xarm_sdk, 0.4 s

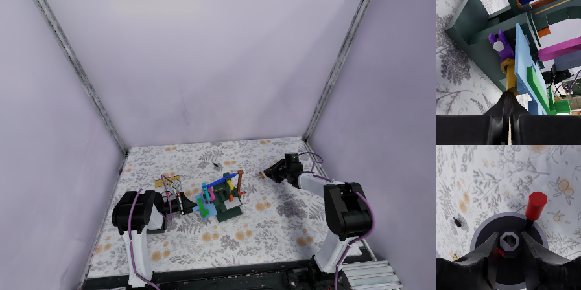R 464 -242 71, 73 15 -67, -53 -49 -69, 26. L 316 120 54, 24 -97 -4, -40 -13 90, 0. Camera -95 53 879, 70 -5 -72, -9 -100 -2
right.set_servo_cartesian([464.1, -242.4, 70.7, -134.0, -16.2, -63.1])
right.set_gripper_position(253)
left.set_servo_cartesian([316.4, 119.8, 54.3, 92.4, -25.1, 12.9])
left.set_gripper_position(0)

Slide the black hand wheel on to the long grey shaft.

right.set_servo_cartesian([389.6, -174.7, 65.8, -131.7, 10.3, -63.8])
right.set_gripper_position(0)
left.set_servo_cartesian([316.3, 119.7, 54.6, 92.4, -25.1, 12.8])
